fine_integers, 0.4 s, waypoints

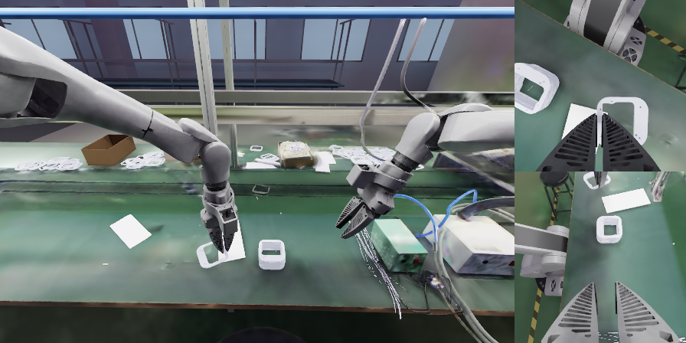R 335 -238 161, 0 41 -91, 100 0 0, 33. L 334 127 83, 0 0 -100, -46 89 0, 8. Base. Camera -118 24 627, 86 0 -50, 0 -100 0
33541,-23841,16130,-19864,-19905,-4201,3292,33382,12683,8324,7431,-30524,24,781,0,0,0

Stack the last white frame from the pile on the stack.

33547,-23842,16125,-19864,-19904,-4200,3300,37892,1708,8213,14466,-27930,123,0,-1,1,3
